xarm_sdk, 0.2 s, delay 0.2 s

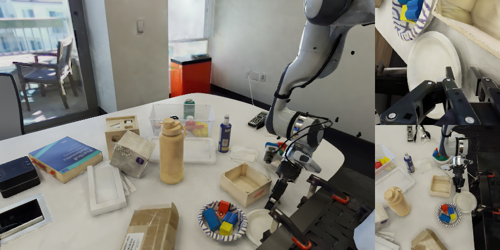R 300 -70 24, -7 78 -62, 32 -57 -76, 26. Camera 44 529 639, 66 -59 -47, -65 -76 2
arm.set_servo_cartesian([299.9, -69.9, 23.8, -129.0, -12.1, 14.7])
arm.set_gripper_position(253)

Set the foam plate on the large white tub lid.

arm.set_servo_cartesian([283.8, -48.0, 27.0, -129.6, -10.7, 16.8])
arm.set_gripper_position(248)
